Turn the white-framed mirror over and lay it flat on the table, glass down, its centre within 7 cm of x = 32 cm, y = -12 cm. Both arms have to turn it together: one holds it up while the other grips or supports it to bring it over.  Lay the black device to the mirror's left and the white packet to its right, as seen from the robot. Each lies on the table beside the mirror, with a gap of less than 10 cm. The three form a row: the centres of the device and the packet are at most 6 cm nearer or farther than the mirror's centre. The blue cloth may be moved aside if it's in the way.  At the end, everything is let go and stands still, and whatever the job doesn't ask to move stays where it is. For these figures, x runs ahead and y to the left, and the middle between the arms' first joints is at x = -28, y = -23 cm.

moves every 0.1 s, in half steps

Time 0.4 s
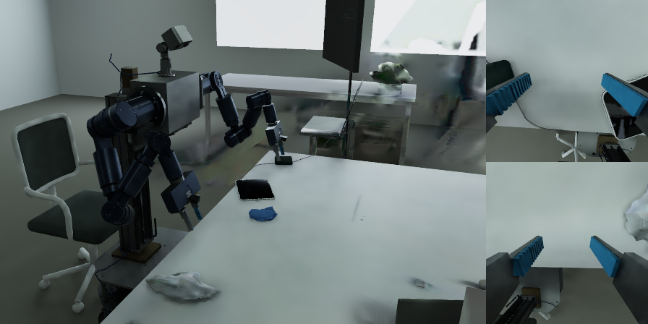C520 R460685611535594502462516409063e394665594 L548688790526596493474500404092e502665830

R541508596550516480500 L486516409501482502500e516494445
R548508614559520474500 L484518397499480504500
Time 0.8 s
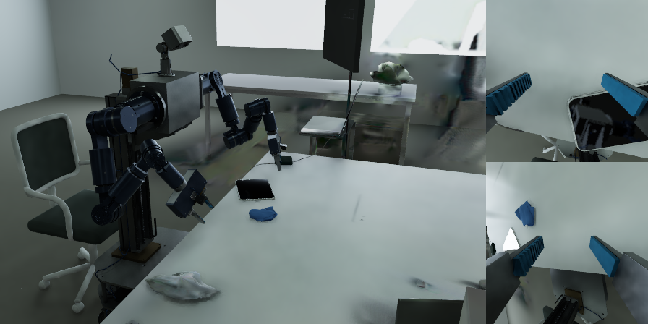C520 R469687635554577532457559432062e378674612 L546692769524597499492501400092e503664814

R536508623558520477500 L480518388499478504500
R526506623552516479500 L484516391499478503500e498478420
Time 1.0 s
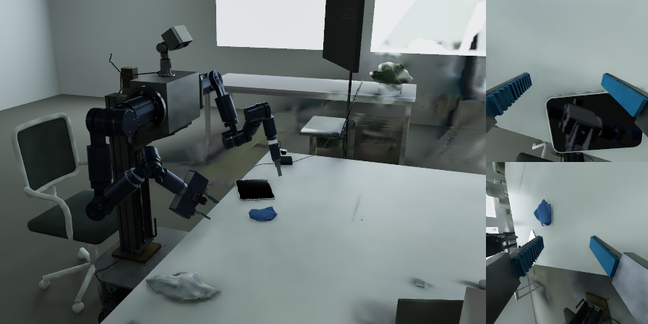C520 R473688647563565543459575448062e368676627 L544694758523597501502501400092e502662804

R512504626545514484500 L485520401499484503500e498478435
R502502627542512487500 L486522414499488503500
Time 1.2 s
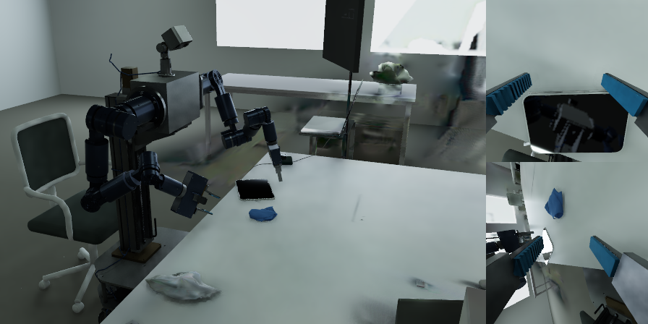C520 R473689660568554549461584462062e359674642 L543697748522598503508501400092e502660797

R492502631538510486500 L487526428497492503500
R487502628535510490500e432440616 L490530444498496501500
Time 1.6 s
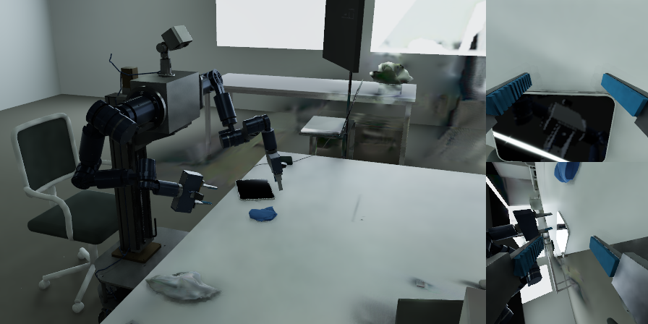C520 R470691688576535555468593485062e345661664 L542703738521598504513501401092e500659791

R489508623532508488500 L492516479
R491514620529508485500e469492462 L495508485
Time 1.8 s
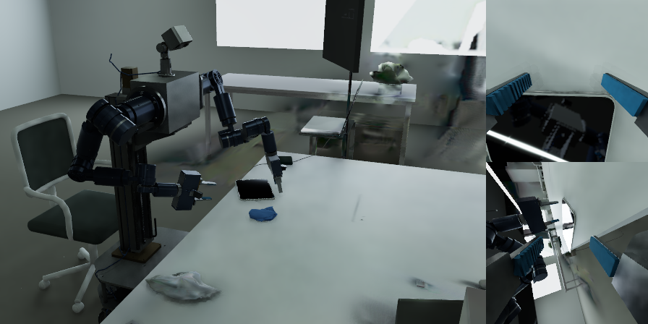C520 R468692703579524557473596496062e341658664 L542705737521598504513501401092e499659791

R498530611520506480500e515562318 L496502489
R500552600510504475500 L495500493
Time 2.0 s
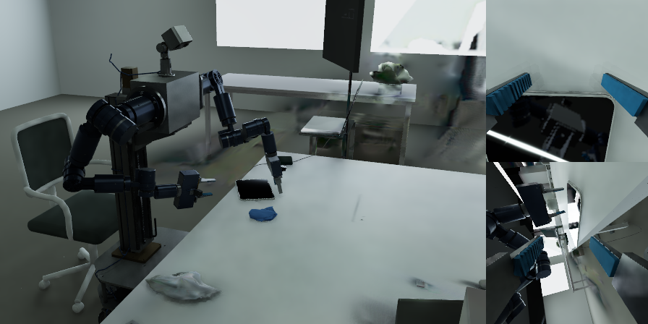C520 R468693715581514557480598504062e343664648 L542705737521598504512501401092e499659790

R501572578498502471500e670592306 L496498495
R498596565489504470500e667564409 L496498495
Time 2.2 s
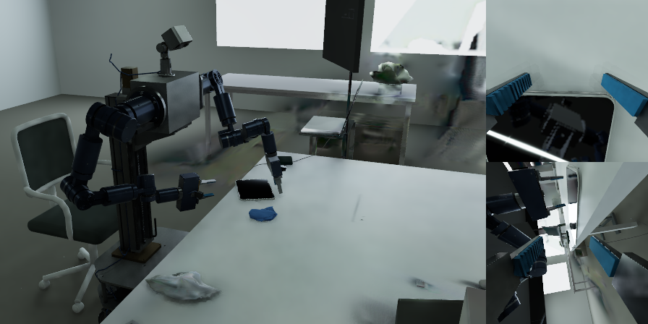C520 R467701724582508557488599504062e357672633 L542705737521598504512501401092e499659790

R501568538487502471500e615536477 L496498495
R511526519493500481500 L496498495e508496504
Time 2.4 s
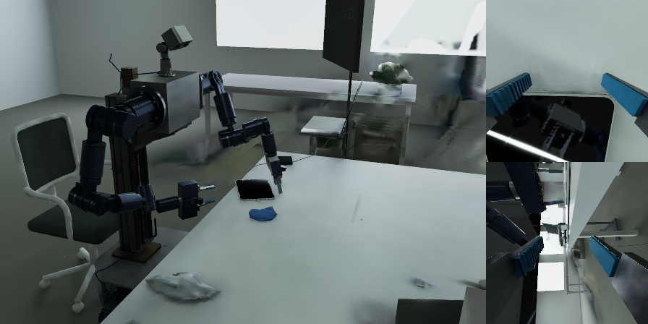C520 R468708727583502556498600499062e368675631 L541705736521598503512501401092e499659790

R512510509499502492500 L497500497e508496504
R511498500
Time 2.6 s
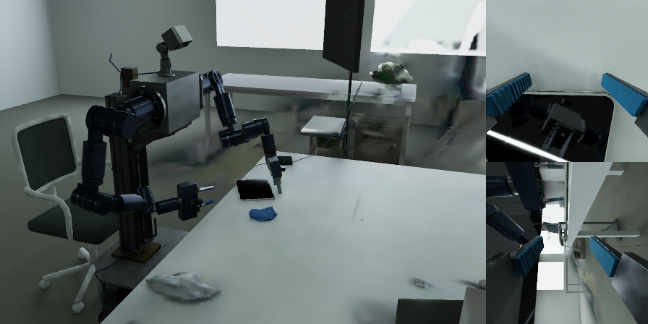C520 R467709729583501556499600499062e370676632 L541706736521598503512501401092e499659791

R508498497
R507498495
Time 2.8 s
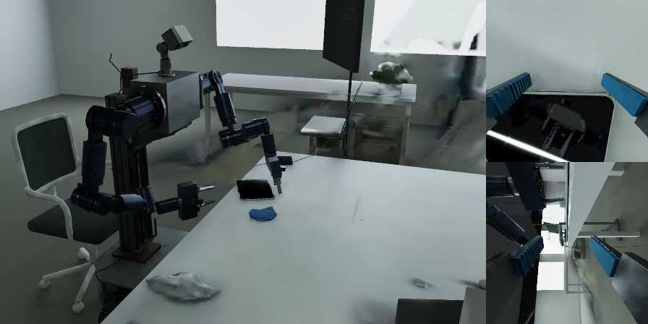C520 R467709728583501556500600499062e370676632 L541706736521598503512501401092e499659791

R508498497
R508500497
R506498498
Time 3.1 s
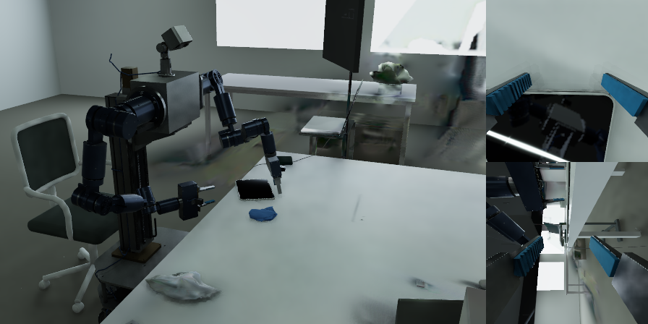C520 R468708728583501556500600499062e370676632 L541705736521598503512501401092e499659791

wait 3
L500502500
L500504500
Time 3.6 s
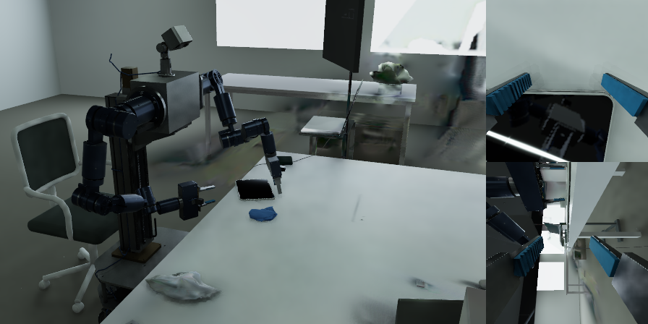C520 R468708728583500556500600499062e370676632 L541706736521598503512500401092e500659791

L500504500
L500504500
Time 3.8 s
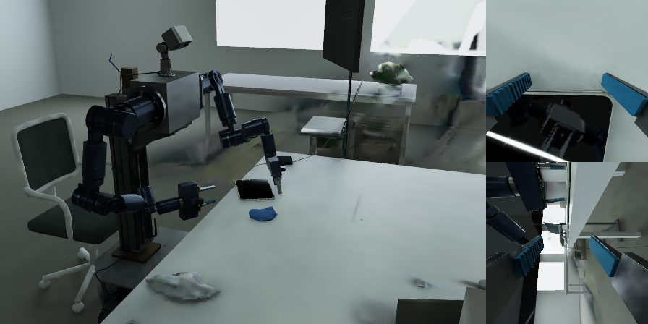C520 R468708728583500556500600499062e370676632 L541706736522598503512500401092e500659791

L500506500
L500506500
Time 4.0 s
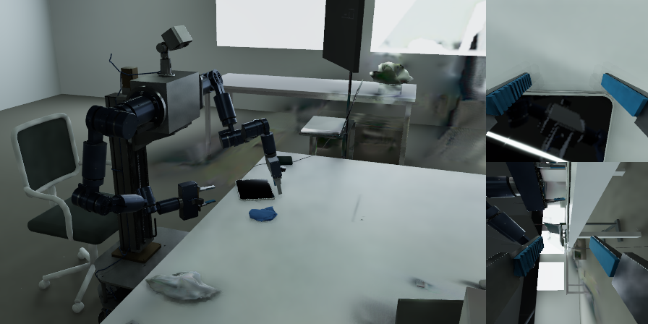C520 R468708728583500556500600499062e370676632 L541706736522598502512500401092e500659791

L500504500
L500504500
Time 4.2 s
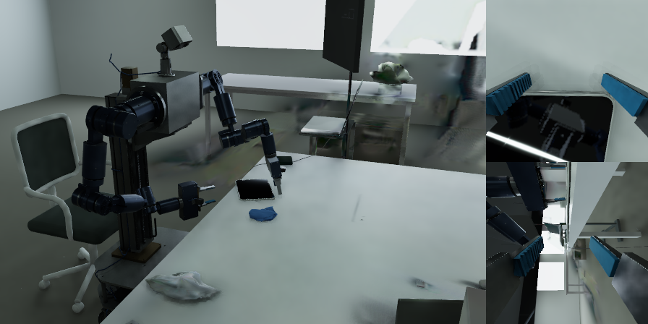C520 R468708728583500556500600499062e370676632 L541706735521598502512500401092e499659791

L500506500
L500506500
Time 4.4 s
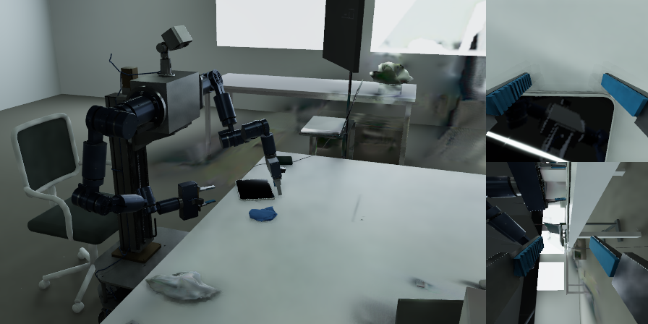C520 R468708728583500556500600499062e370676632 L541707735521598502512500401092e499659791

L500504500
L500504500
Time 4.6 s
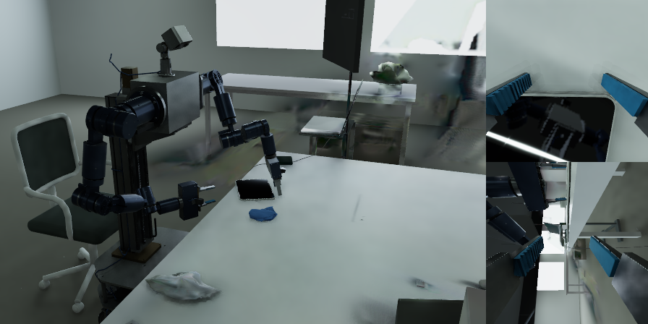C520 R468708728583500556500600499062e370676632 L541707735521598502512500401092e499659791

L500506500
L500506500
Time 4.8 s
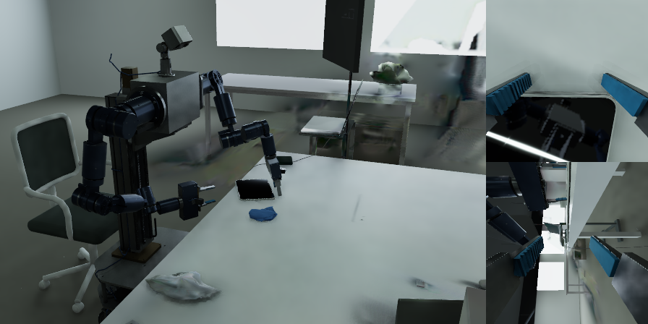C520 R468708728583500556500600499062e370676632 L541708735521598502512500401092e499659791

hold
L501504502
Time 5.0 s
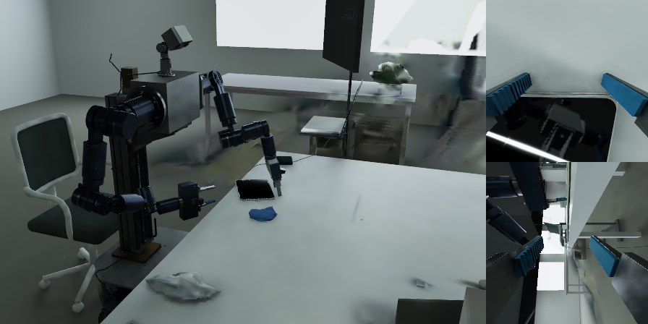C520 R468708728583500556500600499062e370676632 L541708735521598502512500401092e499659792

L501506502
L500506500
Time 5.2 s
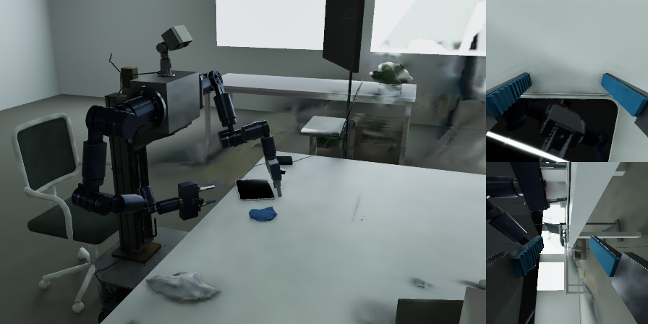C520 R468708728583500556500600499062e370676632 L541709735521598502512500401092e499659792

hold
L500504500
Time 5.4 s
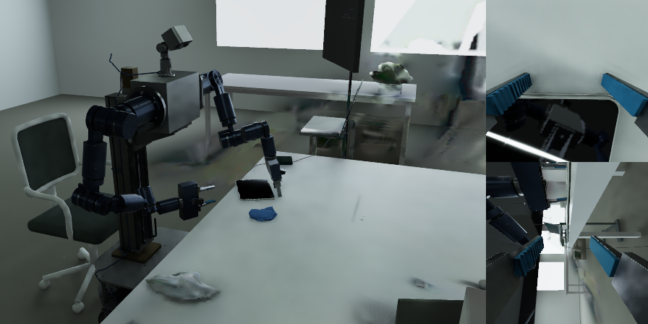C520 R468708728583500556500600499062e370676632 L541709735521598502511500401092e499660792

L500504500
L500500500
hold
L500500500
L498498501
L499496503
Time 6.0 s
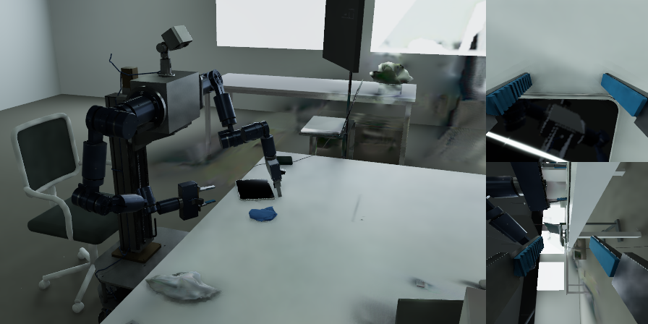C520 R468708728583500556500600499062e370676632 L541709735521598502512500401091e499660792

hold
hold
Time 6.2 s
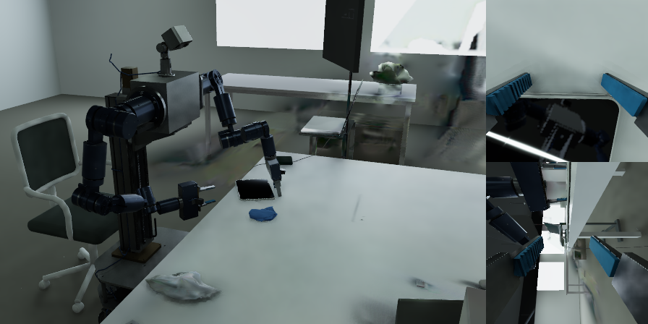C520 R468708728583500556500600499062e370676632 L541709736521598503512500401092e499660792

hold
R503500501 L494498500
R506500504 L489494500500502500500
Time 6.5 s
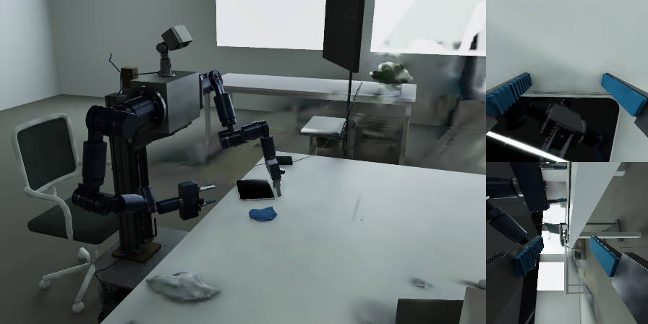C520 R468708729583500556500600499062e371676633 L540709736521598503511500401092e499660792

R512500510 L476498494500510500500
R520500514 L464500490500516500500
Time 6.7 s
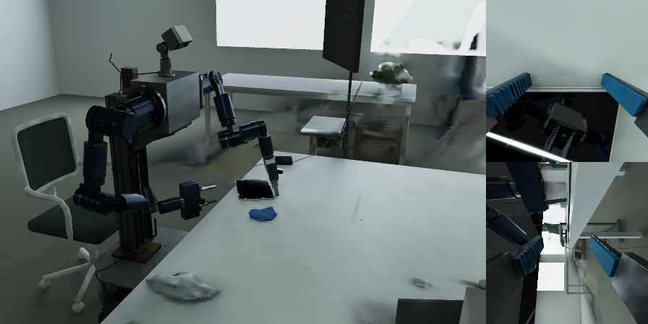C520 R470708730583500556500600499062e372676634 L537708735521598501507500400092e498661792

R523500517 L453500487501522502500
R526500518 L443502484501526502500
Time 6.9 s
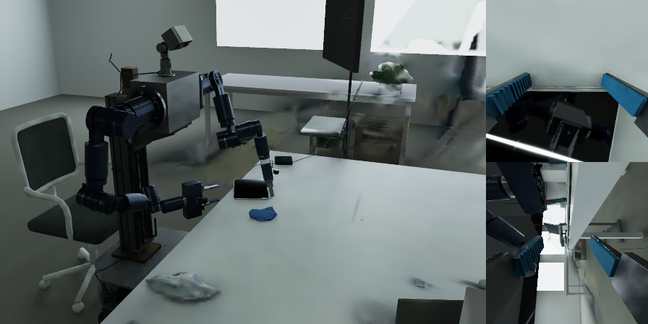C520 R473708731583500556500600499062e374677636 L532708733521598500498500400092e496662792

R524500519 L442502487500528500500e465522498
R523498517 L443500489500528500500e461522497
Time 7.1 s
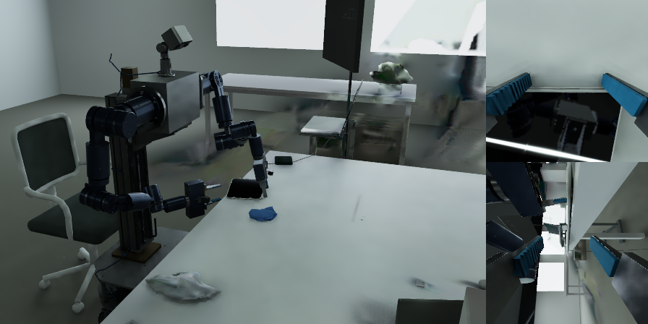C520 R475708733583500556500600499062e376677638 L526708732521598498487501401092e492664792

R517498513 L449502493500522500500
R514500508 L458502496500520500500
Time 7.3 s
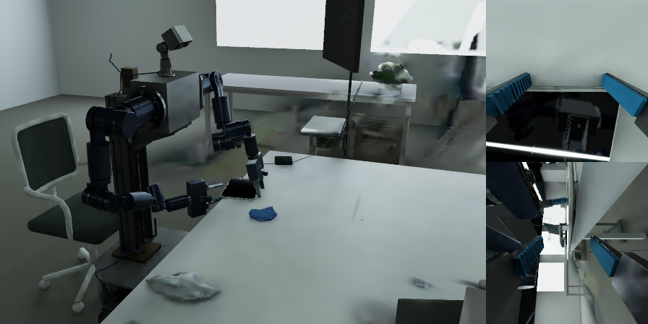C520 R477708735583500556500600499062e377677639 L520708731521598496479500402092e490666792

R508500505 L471502498500512500500
R506500504 L485500499500506500500e471510491
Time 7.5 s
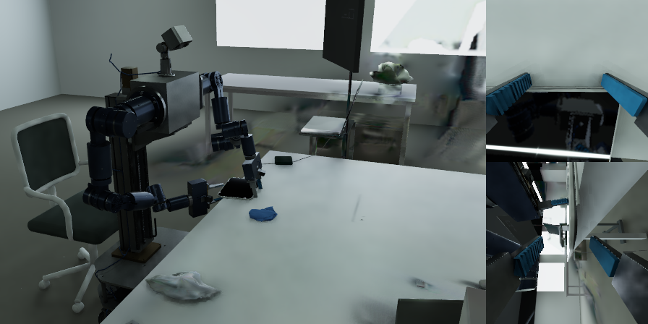C520 R478708735583500556500600499062e378677640 L518708731521598495474501403092e488667793

R503500503 L494500500e476508492
hold
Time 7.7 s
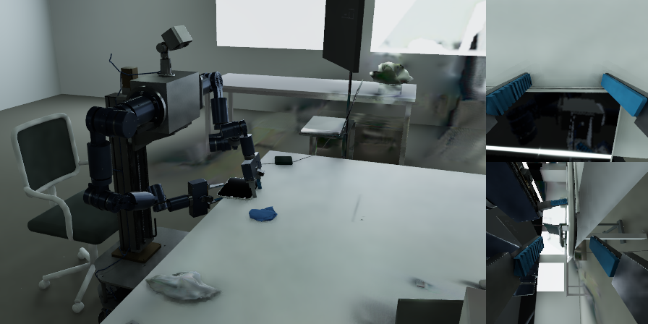C520 R478708735583500556500600499062e378677640 L517708731521598495473501404092e486668792

hold
hold
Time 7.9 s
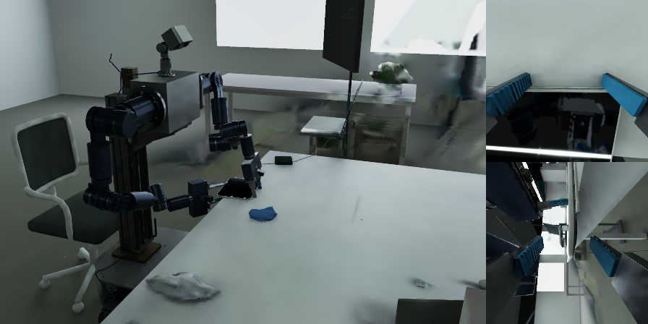C520 R478708735583500556500600499062e378677640 L517708731521598495473501404092e486667792

R500500500500498500460 L506488500500502500479
R500500500500498500460 L511474502498502501479
